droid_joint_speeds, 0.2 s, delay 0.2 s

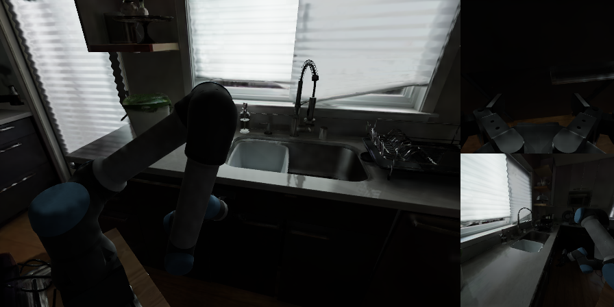R joints -216 -31 138 -221 -51 -54, 508 -13 -123, 62 32 -71, 45 -89 0, 85. Camera 14 -570 549, 60 66 -46, 73 -68 -2

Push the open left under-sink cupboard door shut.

done
